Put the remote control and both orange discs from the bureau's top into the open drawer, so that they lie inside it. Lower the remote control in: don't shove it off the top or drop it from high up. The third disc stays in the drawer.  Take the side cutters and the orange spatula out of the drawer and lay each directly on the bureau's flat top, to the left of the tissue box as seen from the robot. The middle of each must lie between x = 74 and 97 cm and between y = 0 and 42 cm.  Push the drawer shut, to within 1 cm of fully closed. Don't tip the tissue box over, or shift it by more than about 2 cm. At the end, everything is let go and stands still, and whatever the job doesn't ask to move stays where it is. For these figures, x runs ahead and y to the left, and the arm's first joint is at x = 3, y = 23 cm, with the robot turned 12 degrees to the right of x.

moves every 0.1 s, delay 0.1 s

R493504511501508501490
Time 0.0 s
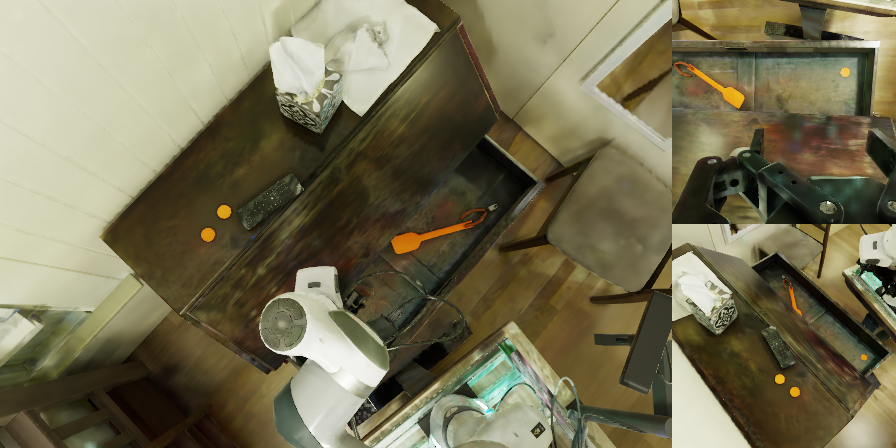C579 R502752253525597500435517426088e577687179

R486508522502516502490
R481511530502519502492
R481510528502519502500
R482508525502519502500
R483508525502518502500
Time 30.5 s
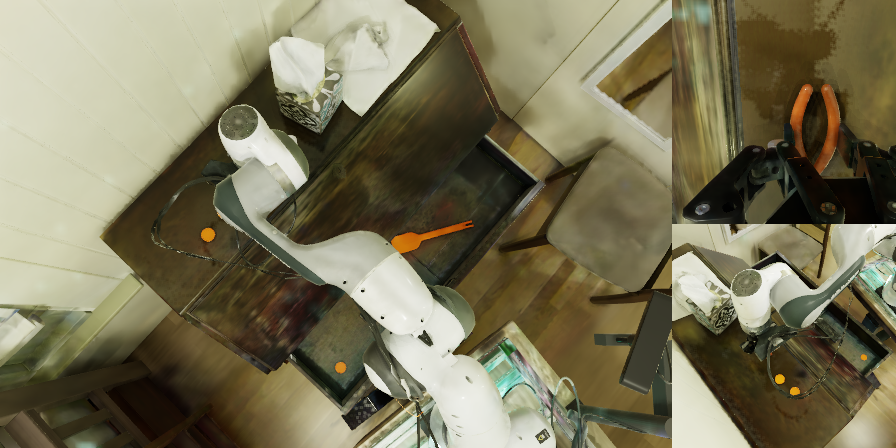C579 R456794336500600499426501567041e533729245

R498505502
R499501501
R501498501
R501497501
R501497501
R501497501
R501497501
hold
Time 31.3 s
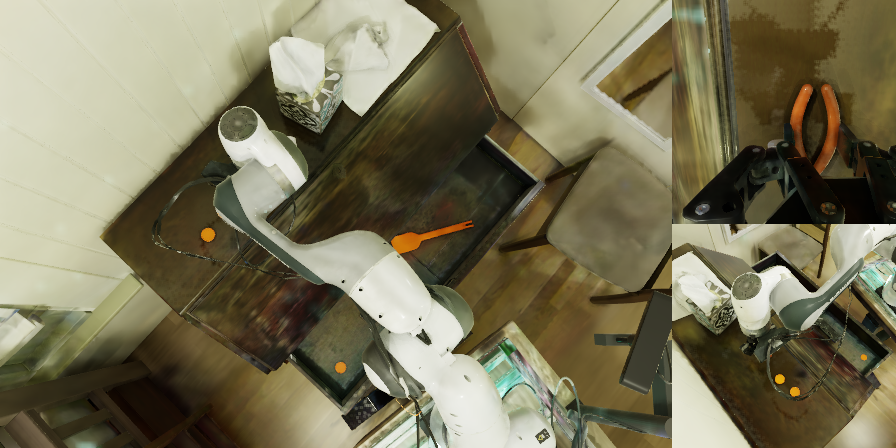C579 R455796337500600499426501567041e533730246

hold
hold
hold
R500499500500501500523
R500499500500501500523
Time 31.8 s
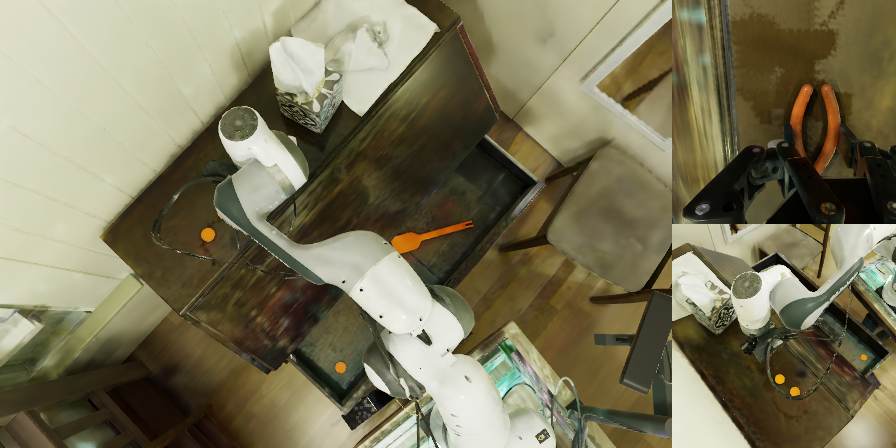C579 R456795337500600499426501567041e533729246

R498485498500500500523
R497470497500500500517
R489471489500500500509
R481485482
R474502478501500501500
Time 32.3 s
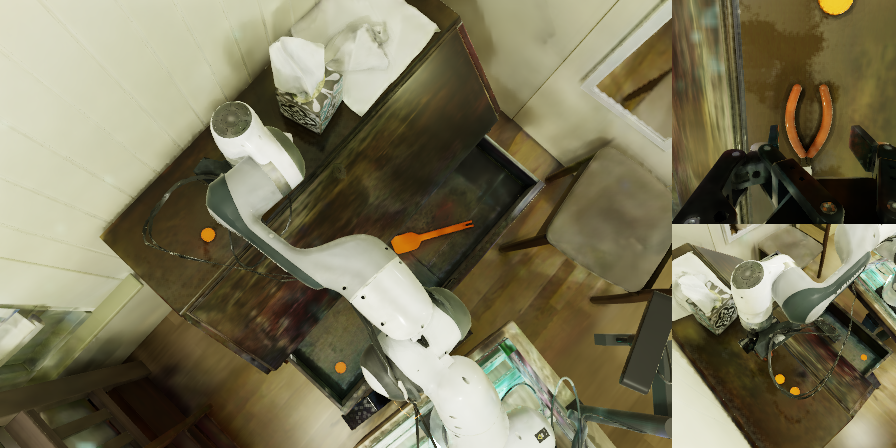C579 R453785334500600500426500568064e532729244

R475501478e496490490
R478499479
R477500479500501501500
R475502479
R476502478501500501500
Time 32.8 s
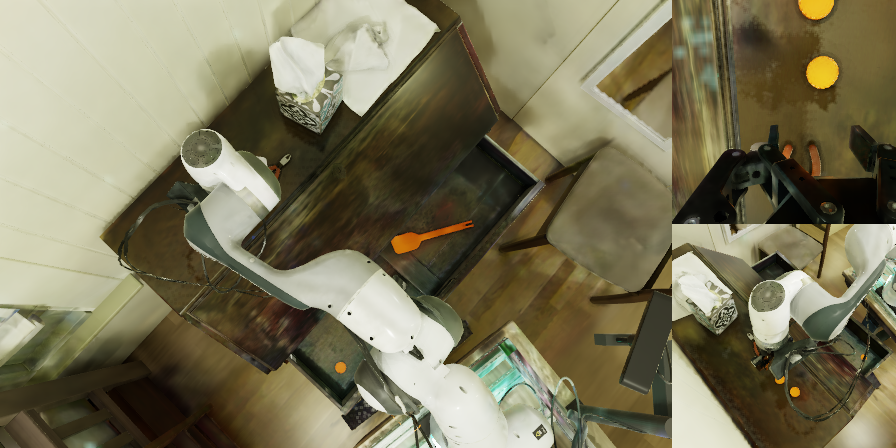C579 R440786322498600501426498568064e528727240

R477500478
R477500478
R487500488500501501500
R488501491e496500495
R488501491
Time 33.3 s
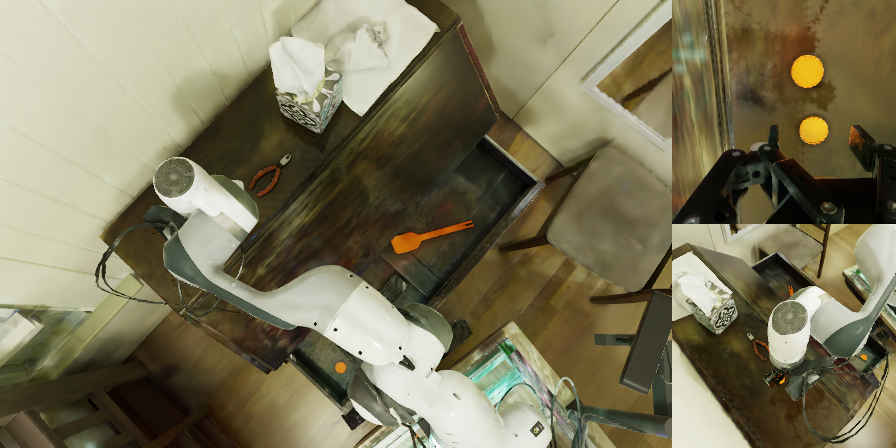C579 R430786313497600502426497568064e525726236

R484500485501500500500
R489500490e496500496
R495500496
R495501496
R492501493
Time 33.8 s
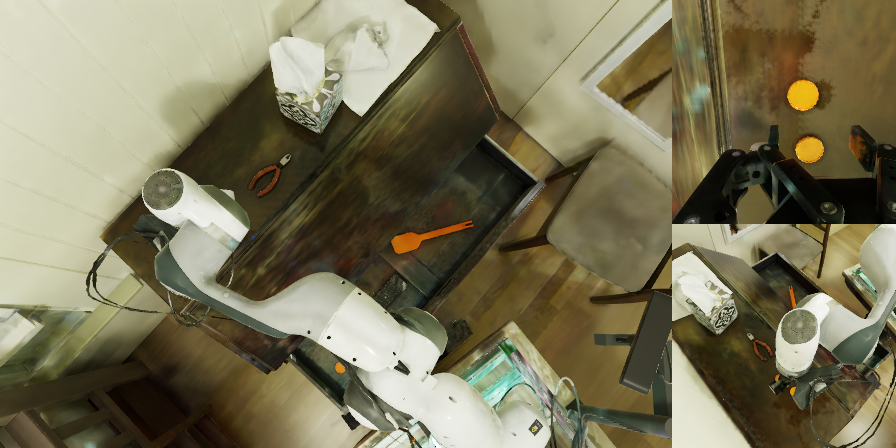C579 R425785308497600503426496568064e523727234

R492501494
R494500496
R495500496500500501500e499499498
R494501495e499499498
R495501496
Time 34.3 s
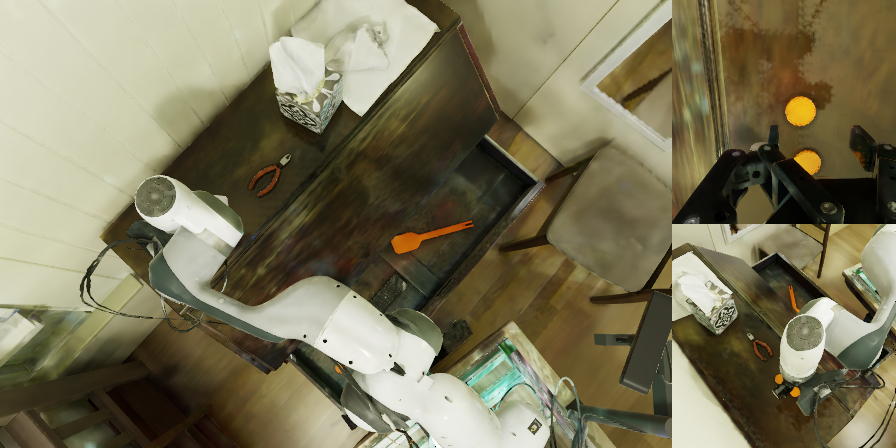C579 R422786305496600503426495567064e521728233

R498500498
hold
hold
hold
R501507499499501499488
R501514498499501499488
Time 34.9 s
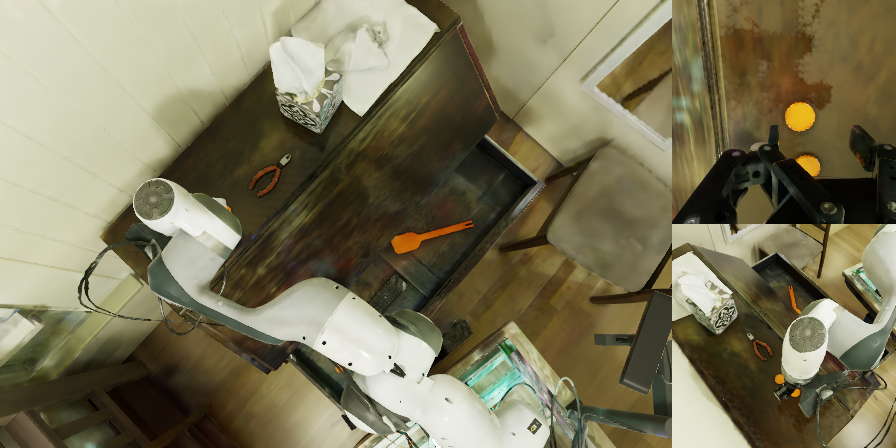C579 R421786304496600503426495567063e521727233

R500512498499500499490
R500509498
R501507499
R502510498499500499500
R501508499
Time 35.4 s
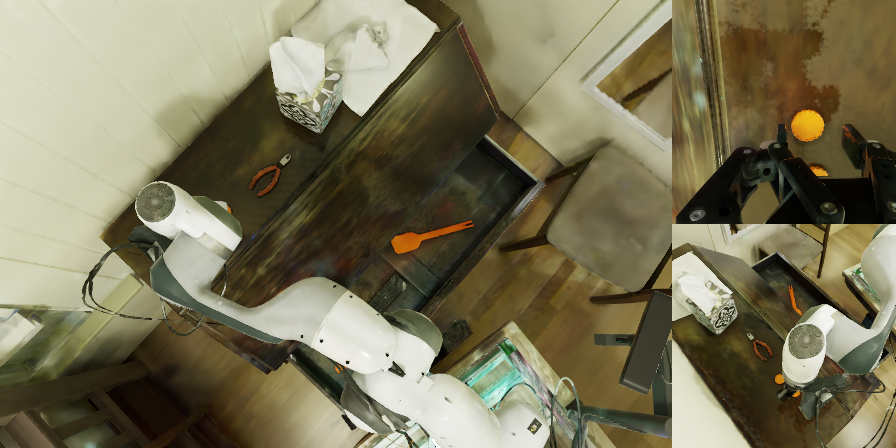C579 R421791303498600502426497568052e521727233

R500505500
R500505500
R500508500
R500508500
R500504500
